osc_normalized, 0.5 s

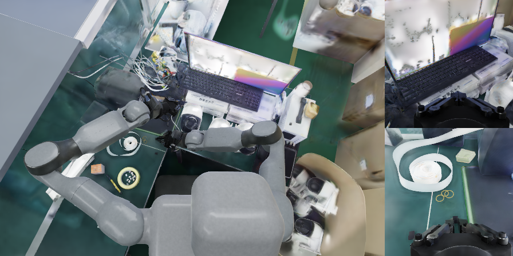R 425 221 14, 20 69 -70, 96 -28 0, 9. L 531 59 282, 47 -67 -58, -82 -57 0, 0. Camera 44 43 1365, 32 -1 -95, 1 -100 2

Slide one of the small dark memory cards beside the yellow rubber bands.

[-0.020, 0.008, 0.038, -0.002, 0.000, 0.003, 1.00, 0.000, 0.000, 0.000, 0.000, 0.000, 0.000, 1.00]
